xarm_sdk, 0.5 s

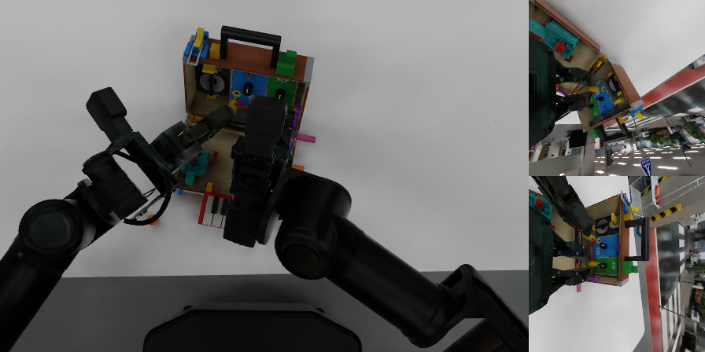R 536 -24 79, 70 -15 -70, -19 -98 2, 15. L 542 55 78, 60 -54 -59, 26 -56 78, 15. Camera 303 -1 843, 17 -1 -98, 2 -100 2
right.set_servo_cartesian([535.7, -23.7, 79.3, 178.8, -45.3, -10.1])
right.set_gripper_position(130)
left.set_servo_cartesian([542.3, 55.5, 78.3, 126.8, -11.5, 39.4])
left.set_gripper_position(132)

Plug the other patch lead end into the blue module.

right.set_servo_cartesian([537.1, -27.0, 75.1, 178.6, -45.2, -10.1])
right.set_gripper_position(0)
left.set_servo_cartesian([542.3, 55.4, 78.1, 126.8, -11.5, 39.4])
left.set_gripper_position(0)
